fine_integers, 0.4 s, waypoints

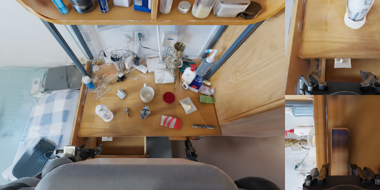R 170 -291 -49, 98 17 -9, -9 -1 -100, 41. L 130 259 73, 37 0 -93, 1 -100 0, 89. Camera 113 -7 834, 38 0 -93, 1 -100 0
17045,-29056,-4912,-13565,11447,-10377,4149,13034,25853,7293,30855,147,5871,8874

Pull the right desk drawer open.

17099,-29049,-4819,-13550,11392,-10368,2285,13033,25860,7315,30839,128,5865,8940
